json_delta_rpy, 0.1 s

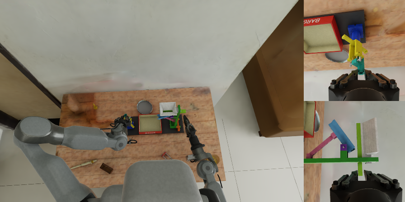R 454 -227 222, 97 25 -1, 1 2 100, 19. L 495 123 169, 69 -5 -73, 7 100 0, 18. Camera 48 -18 1272, 44 -2 -90, -4 -100 0

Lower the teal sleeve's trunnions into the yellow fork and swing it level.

{"left": {"position": {"x": 1.4, "y": -0.3, "z": -0.8}, "grip": 0.00}}
